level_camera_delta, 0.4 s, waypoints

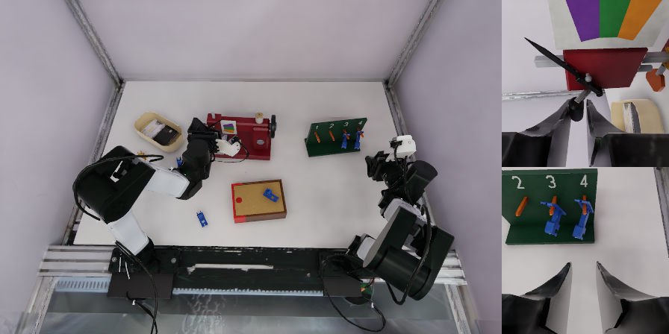R 379 759 444, -11 25 96, 99 0 12, 24. L -177 715 550, 7 10 99, 2 99 -10, 14. Camera 874, -1 88 48, 100 1 0

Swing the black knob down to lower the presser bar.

R500500500500500500499 L499533491497499502495
